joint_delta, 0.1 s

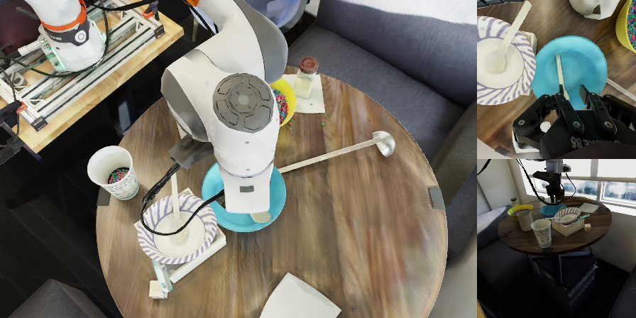R joints -5 37 -3 -73 7 108 -8, 717 -65 105, -5 10 -99, 3 99 10, 37. Camera 890 -287 786, -30 34 -89, 75 67 0

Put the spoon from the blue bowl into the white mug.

R511509494498460526462499
